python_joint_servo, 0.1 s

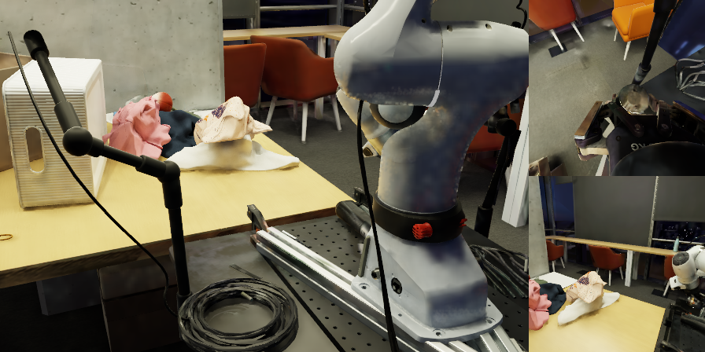R joints -24 19 -5 -151 -79 140 -14, 251 -264 35, -31 -56 -76, -87 48 0, 70. Camera -582 444 515, 87 -31 -38, -34 -94 0
arm.servo_j([-0.420, 0.338, -0.084, -2.643, -1.371, 2.449, -0.249])
arm.gripper.move(0.070)

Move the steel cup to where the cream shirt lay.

arm.servo_j([-0.421, 0.325, -0.083, -2.646, -1.353, 2.446, -0.267])
arm.gripper.move(0.030)
